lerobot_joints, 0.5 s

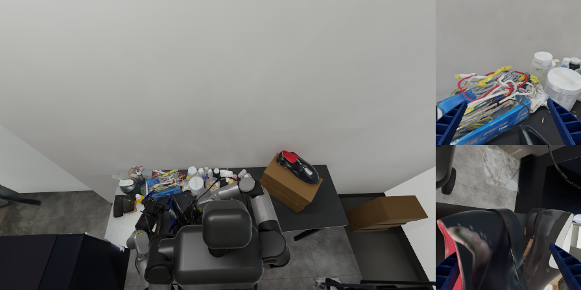R joints -88 -15 95 -88 70 -30 -34, 159 223 89, -39 56 -73, -16 74 65, 101. L joints 29 9 30 -131 -98 -49 -31, 340 311 195, 92 -28 -26, -29 -96 0, 102. Camera -86 12 1352, 55 -3 -84, -4 -100 1
{"right_j1.pos": -88.1, "right_j2.pos": -14.8, "right_j3.pos": 95.2, "right_j4.pos": -88.4, "right_j5.pos": 70.3, "right_j6.pos": -30.0, "right_j7.pos": -33.7, "right_grip.pos": 99, "left_j1.pos": 29.0, "left_j2.pos": 9.4, "left_j3.pos": 29.8, "left_j4.pos": -131.3, "left_j5.pos": -97.8, "left_j6.pos": -48.5, "left_j7.pos": -31.5, "left_grip.pos": 100}

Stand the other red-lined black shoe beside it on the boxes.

{"right_j1.pos": -88.0, "right_j2.pos": -14.9, "right_j3.pos": 95.0, "right_j4.pos": -88.4, "right_j5.pos": 70.3, "right_j6.pos": -29.9, "right_j7.pos": -33.9, "right_grip.pos": 46, "left_j1.pos": 29.0, "left_j2.pos": 9.4, "left_j3.pos": 29.8, "left_j4.pos": -131.3, "left_j5.pos": -97.8, "left_j6.pos": -48.5, "left_j7.pos": -31.5, "left_grip.pos": 100}
